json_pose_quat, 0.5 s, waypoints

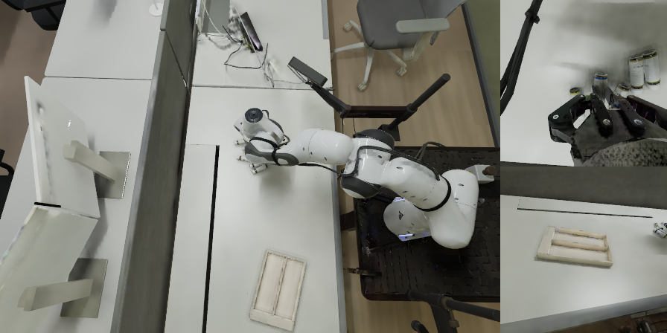R 650 -355 37, 2 0 -100, -7 100 0, 23. Camera 649 151 1325, 0 -30 -95, -100 -1 0
{"arm": {"position": [0.650, -0.355, 0.037], "rotation": [0.008, -0.033, 0.999, -0.002], "gripper": 0.023}}

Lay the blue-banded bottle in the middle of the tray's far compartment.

{"arm": {"position": [0.615, -0.206, 0.095], "rotation": [-0.001, -0.004, 1.000, -0.002], "gripper": 0.000}}
